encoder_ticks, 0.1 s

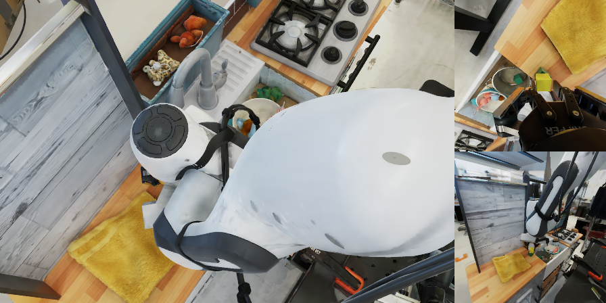R joints 31 61 -15 -99 15 161 54, 620 152 163, 10 -10 -99, 70 72 0, 45. Camera 401 295 948, 22 -28 -93, -79 -61 0
2400,2740,1880,920,2222,3885,2659,45

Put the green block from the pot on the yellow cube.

2404,2736,1877,917,2222,3881,2662,50
